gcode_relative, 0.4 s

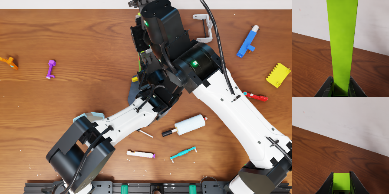R 426 49 387, 81 35 -46, 40 -92 0, 14. L 419 46 216, 89 41 -20, 41 -91 -1, 14. Camera 29 36 909, 33 0 -94, 0 -100 0

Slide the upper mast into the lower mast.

T1 G91 G1 X-0.2 Y-0.1 Z-1.3 A-0.1 B0.2 C0.0 S11.6
T2 G91 G1 X0.0 Y-0.1 Z-0.7 A-0.1 B-0.2 C-0.1 S33.8
